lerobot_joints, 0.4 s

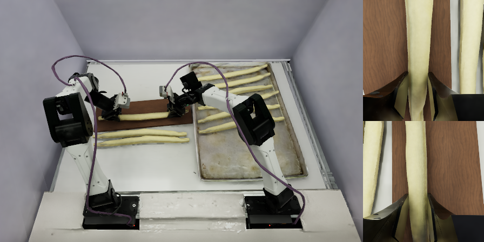R joints 34 136 104 -20 -46 -44, 399 96 44, -6 83 -56, 100 8 0, 27. L joints 13 123 92 -68 36 104, 386 322 41, 2 -60 -80, -100 -3 1, 28. Camera -109 45 859, 50 -1 -87, -1 -100 1
{"right_j1.pos": 33.8, "right_j2.pos": 136.0, "right_j3.pos": 103.5, "right_j4.pos": -20.5, "right_j5.pos": -45.8, "right_j6.pos": -44.3, "right_grip.pos": 32, "left_j1.pos": 12.7, "left_j2.pos": 122.6, "left_j3.pos": 92.3, "left_j4.pos": -67.8, "left_j5.pos": 36.3, "left_j6.pos": 103.9, "left_grip.pos": 33}

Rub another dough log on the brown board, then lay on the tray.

{"right_j1.pos": 33.4, "right_j2.pos": 136.1, "right_j3.pos": 103.6, "right_j4.pos": -20.4, "right_j5.pos": -46.6, "right_j6.pos": -45.0, "right_grip.pos": 14, "left_j1.pos": 12.5, "left_j2.pos": 122.6, "left_j3.pos": 92.0, "left_j4.pos": -66.8, "left_j5.pos": 37.6, "left_j6.pos": 102.9, "left_grip.pos": 14}
